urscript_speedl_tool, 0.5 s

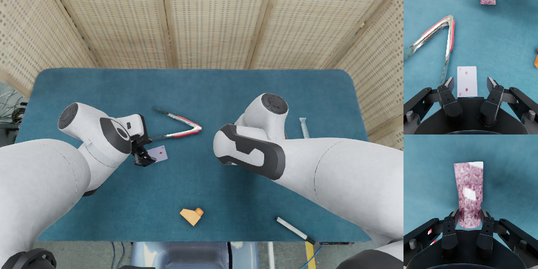R 112 805 263, -22 97 -5, 27 2 -96, 44. L -166 781 252, 40 91 4, 29 -8 -95, 66. Camera 856, 2 93 37, 100 -2 0

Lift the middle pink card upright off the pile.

speedl(in_tool([-0.097, -0.011, -0.035, 0.12, -0.68, 0.12]), a=5) # right
rq_move(122) # right
speedl(in_tool([0.042, 0.018, -0.017, -0.11, 0.60, 0.12]), a=5) # left
rq_move(56) # left
